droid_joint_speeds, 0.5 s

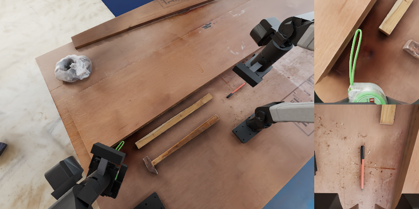R joints -16 70 52 -72 0 -109, 177 -395 93, 0 -1 -100, 100 6 0, 28. L joints 7 62 35 -53 17 61, 166 308 35, 21 -27 -94, -82 -57 -3, 61. Camera 120 132 584, 31 -21 -93, -56 -83 0

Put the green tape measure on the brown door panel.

[0.00, 0.00, 0.00, 0.00, 0.00, 0.00, 0.59, 0.01, 0.09, -0.13, 0.21, 0.00, -0.01, 0.73]
